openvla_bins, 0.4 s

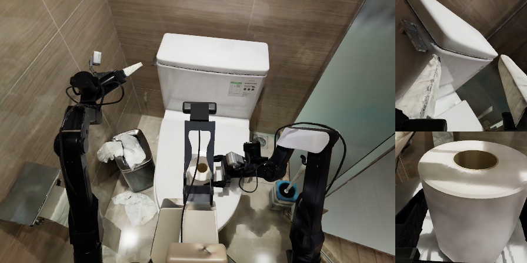R 30 144 852, -100 7 2, -4 -82 57, 84. L -212 -222 831, 78 -57 27, 41 14 -90, 59. Camera 864, 1 -55 -83

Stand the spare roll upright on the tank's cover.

145 58 119 127 137 141 196 128 128 128 128 128 128 155
